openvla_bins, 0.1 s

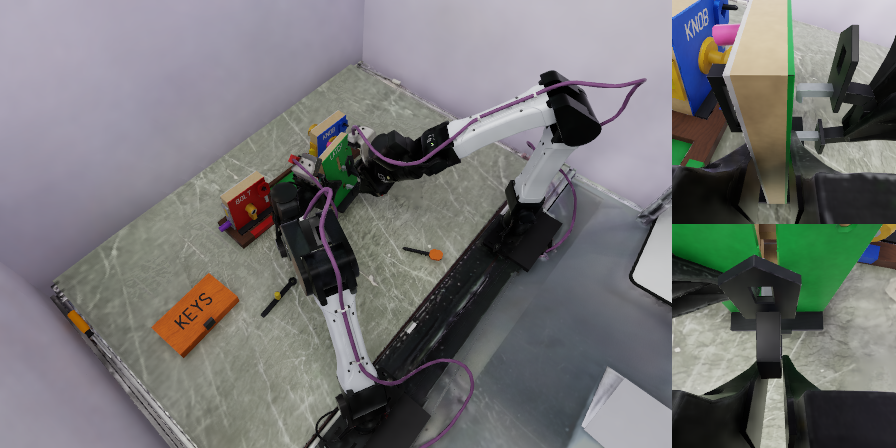R 68 -95 1052, -62 0 79, 55 -71 44, 13. L -7 -109 1066, 55 -69 46, 81 34 -47, 20. Camera 939, 0 -54 -84

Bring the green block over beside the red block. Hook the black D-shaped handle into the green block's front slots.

127 127 128 128 127 128 21 128 128 128 128 128 128 0
